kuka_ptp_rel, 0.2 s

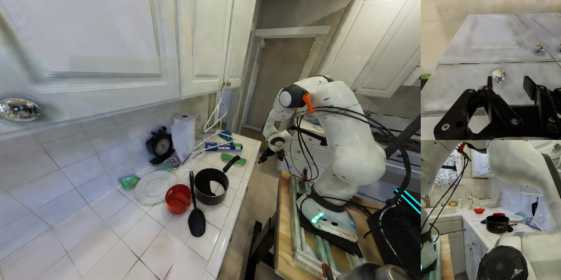R joints -24 41 -28 -130 98 147 -136, 292 -390 -87, 36 0 -93, 0 100 0, 55. Camera 321 561 584, 39 -76 -51, -87 -49 7

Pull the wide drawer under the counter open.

PTP_REL {A1 -0.18, A2 2.02, A3 0.74, A4 1.65, A5 1.31, A6 -0.02, A7 -0.38}
GRIP(55.3)
